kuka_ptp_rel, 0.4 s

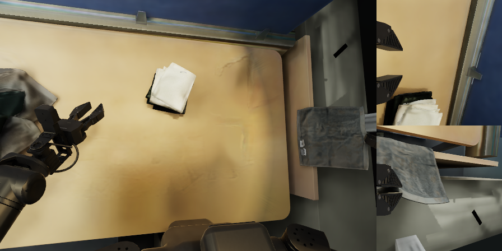R joints -41 -121 56 -81 -80 35 36, 328 -782 286, 52 -15 -84, -3 -99 15, 9. L joints -39 106 -59 -124 113 14 1, 450 340 175, 65 -38 -66, -16 -91 37, 42. Camera 306 215 1018, 9 -25 -96, -2 -97 25

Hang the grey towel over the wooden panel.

R: PTP_REL {A1 -4.01, A2 -0.91, A3 6.74, A4 -7.57, A5 -3.07, A6 -3.01, A7 -5.99}
R: GRIP(0.0)
L: GRIP(42.7)
